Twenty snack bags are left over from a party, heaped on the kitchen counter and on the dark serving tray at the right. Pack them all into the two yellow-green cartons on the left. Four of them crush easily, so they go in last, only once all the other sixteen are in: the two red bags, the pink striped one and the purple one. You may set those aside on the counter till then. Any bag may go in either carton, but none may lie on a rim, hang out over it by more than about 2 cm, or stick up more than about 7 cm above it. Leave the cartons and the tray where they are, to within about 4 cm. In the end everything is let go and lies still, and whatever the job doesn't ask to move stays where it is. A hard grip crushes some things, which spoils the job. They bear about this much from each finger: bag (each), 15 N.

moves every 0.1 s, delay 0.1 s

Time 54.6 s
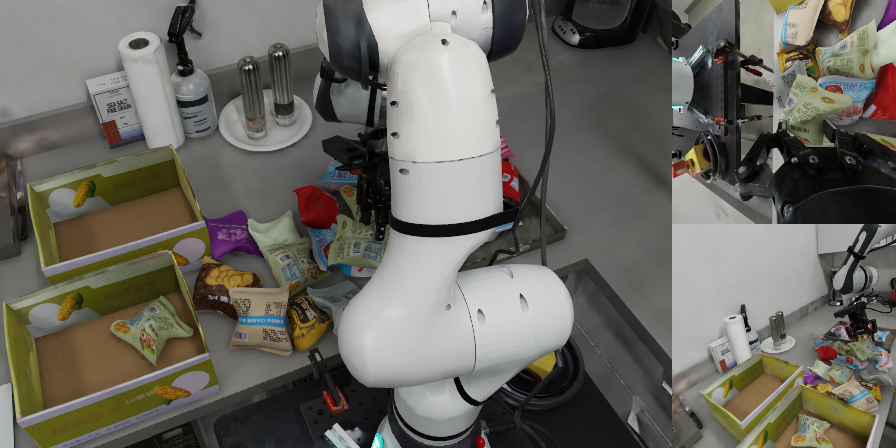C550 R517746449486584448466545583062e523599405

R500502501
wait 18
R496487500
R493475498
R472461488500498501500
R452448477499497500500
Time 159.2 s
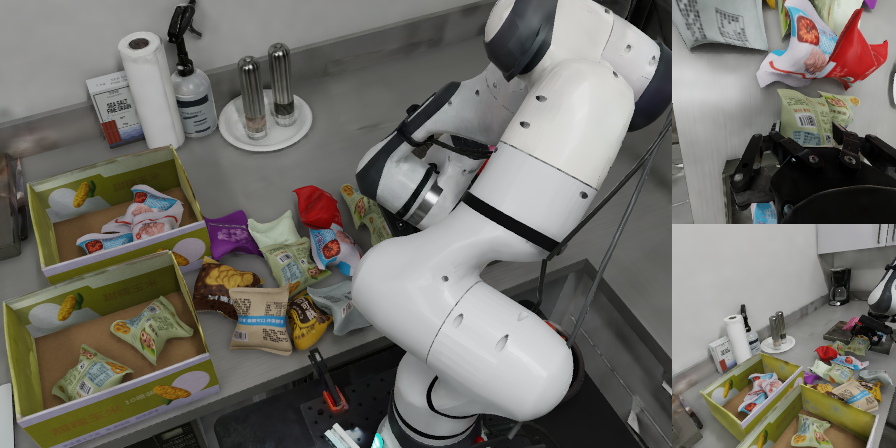C550 R529761469471592526462464585080e568610404

R502478489
R501486490
R500490492
R500492493
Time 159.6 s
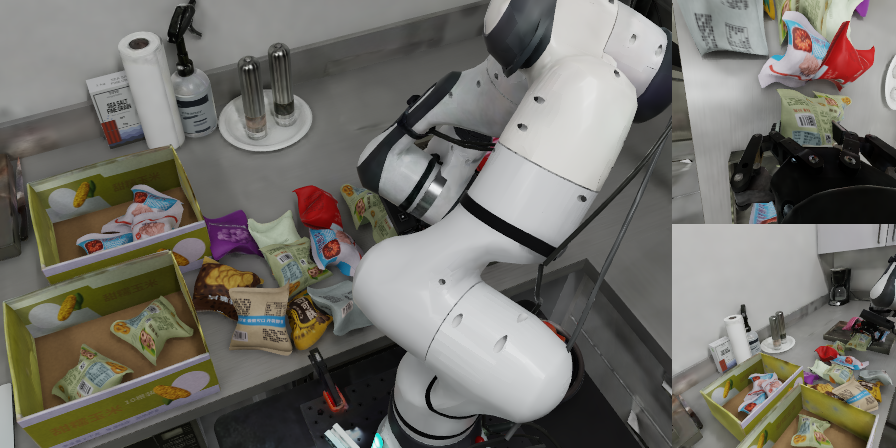C550 R530756468472593526462465585080e567605400

R500491495
R501492496
R501493497
R501496498
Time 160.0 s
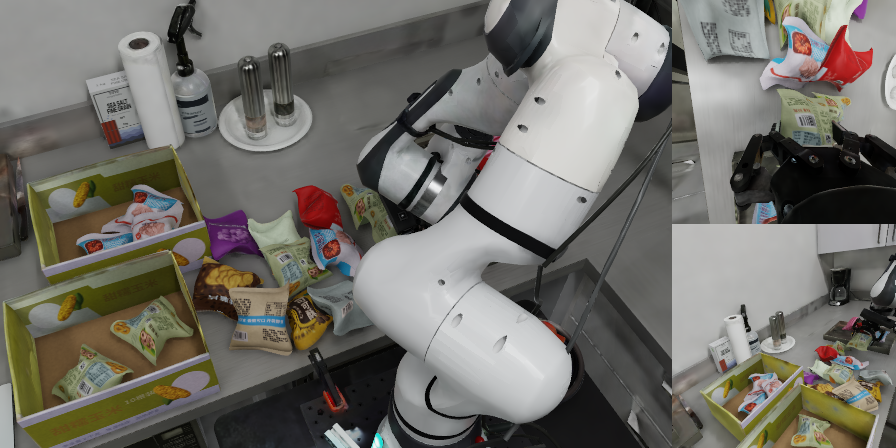C550 R530755467472593525463466586080e566604399

hold
hold
hold
R499502501
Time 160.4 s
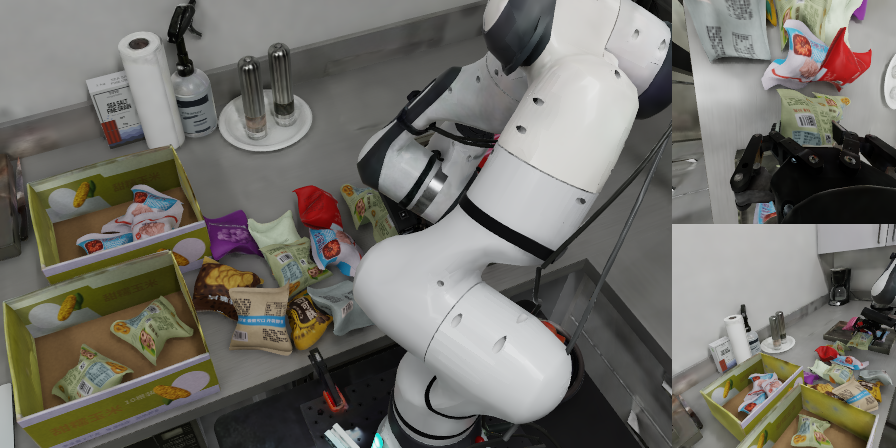C550 R530754466472593524463466586080e566602398

R499501501
R499501501
R499501501
R499501501
R500501501
R499501501
R499501501
R499501501
R500502501
R500502501
R500502501
R500502501
R497489501
R493477502
R472463501
R454452499500499499500
R434452495499493498500
